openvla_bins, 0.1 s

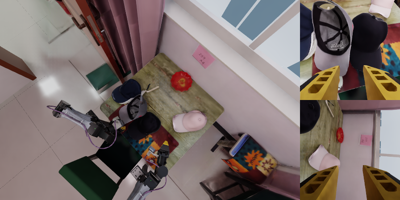R 99 285 945, 25 -87 42, 5 -42 -91, 41. L -208 186 1085, 65 -20 73, 53 81 -25, 40. Camera 1256, -1 -24 -97

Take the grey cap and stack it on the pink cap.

128 128 128 128 128 128 115 127 135 130 139 121 128 110
